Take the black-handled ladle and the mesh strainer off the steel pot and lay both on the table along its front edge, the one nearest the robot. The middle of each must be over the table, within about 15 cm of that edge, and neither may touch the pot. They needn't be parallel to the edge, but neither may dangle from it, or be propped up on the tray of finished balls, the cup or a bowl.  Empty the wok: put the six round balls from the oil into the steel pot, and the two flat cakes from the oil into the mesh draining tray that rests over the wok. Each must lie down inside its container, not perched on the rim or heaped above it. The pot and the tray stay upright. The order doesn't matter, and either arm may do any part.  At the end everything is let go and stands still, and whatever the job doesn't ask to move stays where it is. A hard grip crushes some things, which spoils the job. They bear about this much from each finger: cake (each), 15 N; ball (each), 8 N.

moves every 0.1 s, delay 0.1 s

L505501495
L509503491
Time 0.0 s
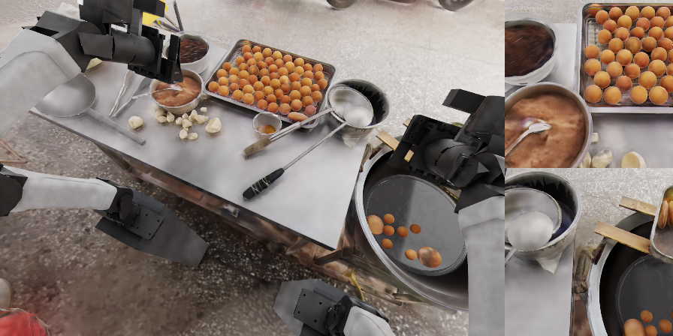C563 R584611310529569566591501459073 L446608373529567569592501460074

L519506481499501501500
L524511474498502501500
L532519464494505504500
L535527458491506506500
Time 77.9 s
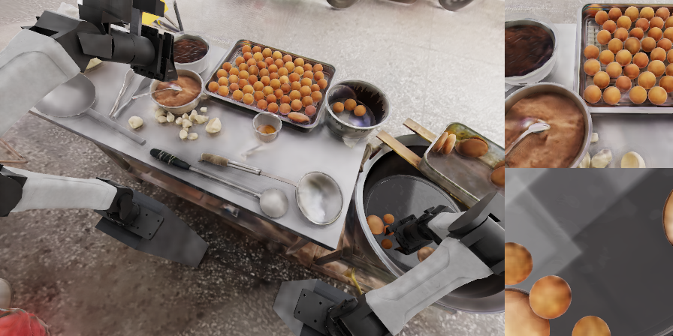C563 R629725288521597509542500409052 L446608373529567569592501460042

R500527498
R496525496
R494524494
R492522492
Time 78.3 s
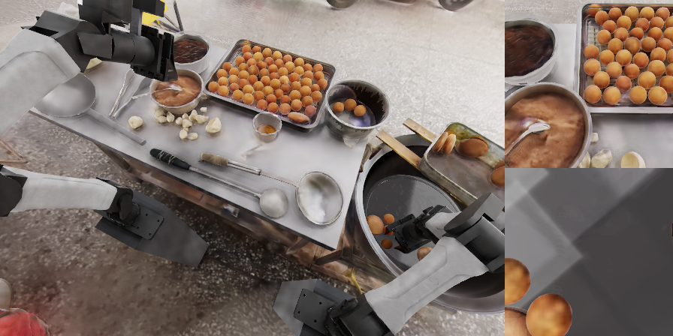C563 R631729290522597510543500410052 L446608373529567569592501460042

R491519492
R491517492
R492517493
R492517492
R492517492
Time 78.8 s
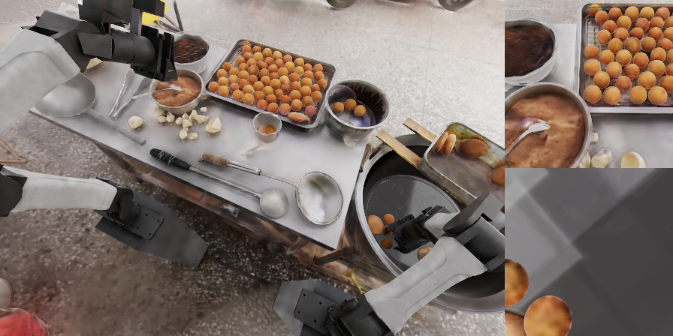C563 R631730290522597510543500410052 L446608373529567569592501460042

R491515492
R493509494
R498503498
hold
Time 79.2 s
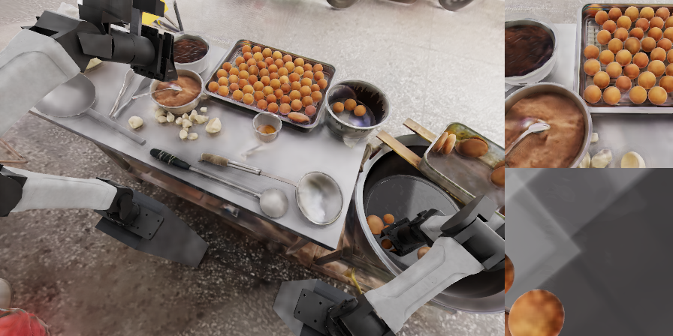C563 R629734288520598509543499410052 L446608373529567569592501460042

R500499501501500500478
R499499500500500500478
R499499500500500500489
hold
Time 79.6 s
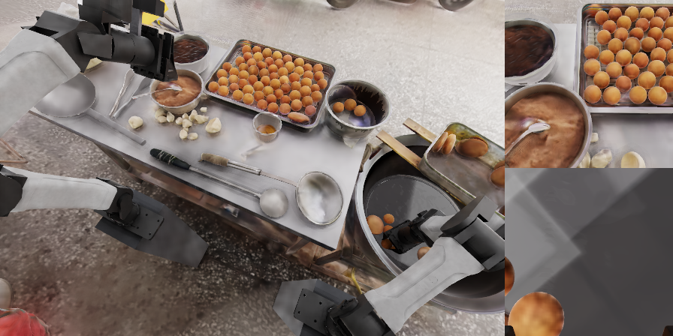C563 R629734288521597509543499410033 L446608373529567569592501460042

hold
hold
R500489501
R502479502501500499500
R501464502
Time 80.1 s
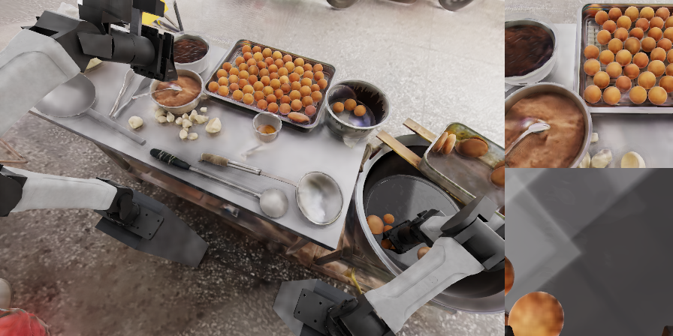C563 R629734287520597509543499410033 L446608373529567569592501460042

R503449505
R506432510
R506423512502501498500
R499416513501499499500
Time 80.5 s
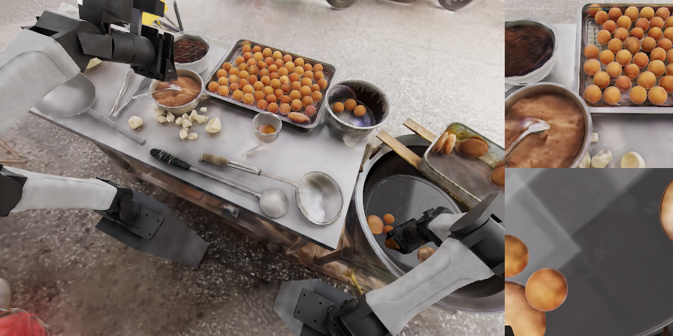C563 R628721287521597509543499410033 L446608373529567569592501460042

R491415513501498500500
R482415515501494501500
R477415516501492501500
R475416520503488499500
